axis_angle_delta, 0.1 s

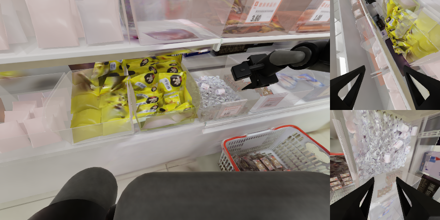R 468 -235 549, 49 15 -86, 83 22 52, 52. L 188 353 692, 86 -50 -10, 15 44 -89, 89. Base. Camera 65 59 813, 70 0 -72, 0 -100 0

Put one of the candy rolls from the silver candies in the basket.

right position: 2.4 1.5 -3.1; rotation: -0.58 0.43 0.69 2.2; gripper: 5.3
base: 0.0 0.0 0.0
